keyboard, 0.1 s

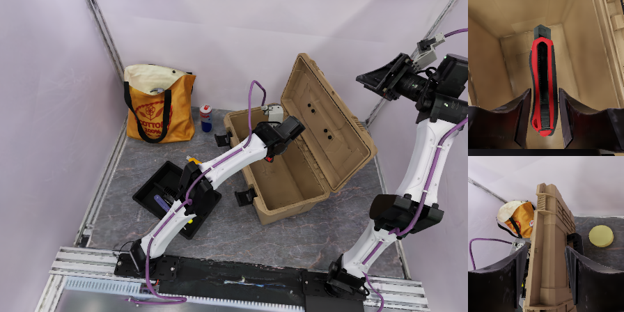R 391 492 588, -49 20 85, 73 63 28, 54. L 146 775 571, -2 64 76, 100 -5 7, 36. Camera 953, 2 84 55, 100 -3 0

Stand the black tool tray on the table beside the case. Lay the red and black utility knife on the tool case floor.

R> d9 f22 s7 k3 q2 j4 L> d2 f23 w3 k2 l1 x36
